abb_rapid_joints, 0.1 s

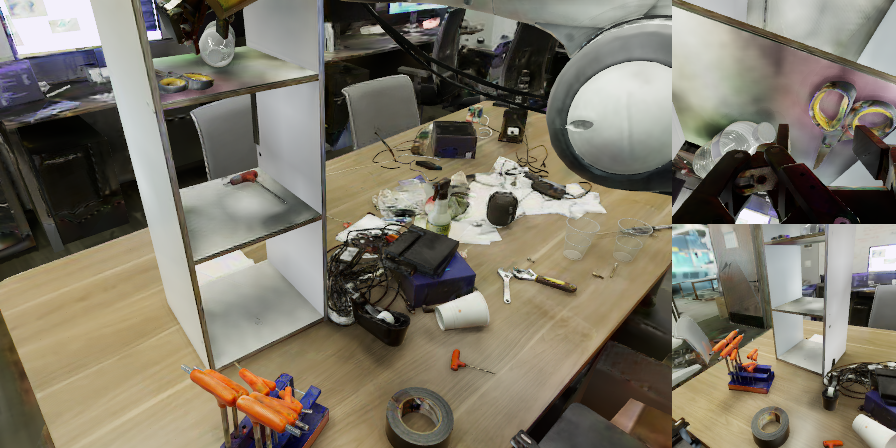R joints 2 21 17 -60 -27 111 7, 763 109 696, 56 -19 -81, -10 95 -30, 47. Camera 61 432 836, 65 -54 -53, -63 -77 0
MoveAbsJ [1.6,20.9,17.2,-60.2,-27.0,111.3,6.8], vmax, fine, tool0;
g_MoveTo 47.4;

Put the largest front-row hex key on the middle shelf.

MoveAbsJ [0.4,18.3,17.7,-64.5,-24.7,112.5,6.7], vmax, fine, tool0;
